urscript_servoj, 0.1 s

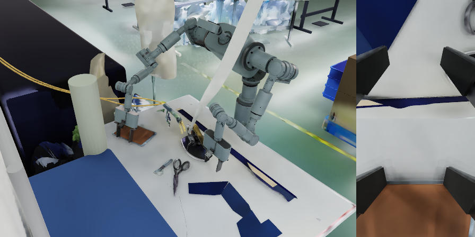R joints 17 88 41 -44 40 76 6, 701 -121 23, 26 10 -96, 41 -91 2, 88. L joints -158 -90 95 -113 -10 134 -17, 457 414 89, 1 -10 -100, 8 -99 10, 76. Camera 1268 1301 1185, -46 -68 -56, -83 56 0
servoj([0.2883, 1.5389, 0.7078, -0.7662, 0.6913, 1.3279, 0.1069]) # right
rq_move(1) # right
servoj([-2.7576, -1.5773, 1.6650, -1.9781, -0.1731, 2.3365, -0.2955]) # left
rq_move(34) # left

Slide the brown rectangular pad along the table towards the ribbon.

servoj([0.2936, 1.5396, 0.7005, -0.7678, 0.7020, 1.3806, 0.0910]) # right
servoj([-2.7627, -1.5789, 1.6443, -1.9859, -0.1854, 2.3420, -0.2958]) # left
rq_move(41) # left
